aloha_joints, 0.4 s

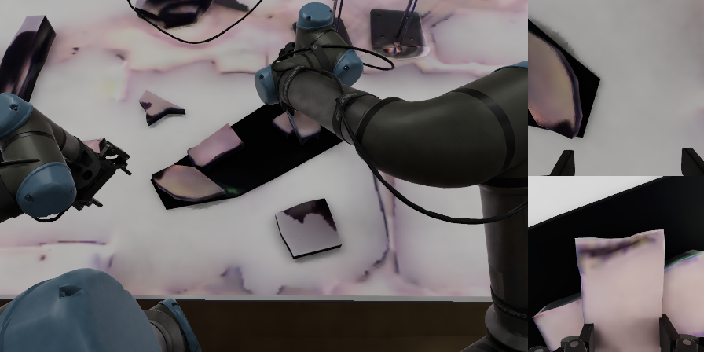R joints -63 -131 -77 -62 92 6, 706 -91 38, 1 3 -100, 35 -94 -2, 54. L joints -57 -78 -132 -58 78 162, 404 346 132, 11 -18 -98, -76 62 -20, 87. Camera 1 -1 862, 51 1 -86, 1 -100 -1
[-0.996, -1.370, -2.300, -1.017, 1.354, 2.824, 1.00, -1.100, -2.287, -1.343, -1.077, 1.607, 0.112, 0.62]

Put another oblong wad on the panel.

[-0.996, -1.370, -2.300, -1.017, 1.354, 2.824, 1.00, -1.060, -2.191, -1.341, -1.182, 1.607, 0.017, 0.16]
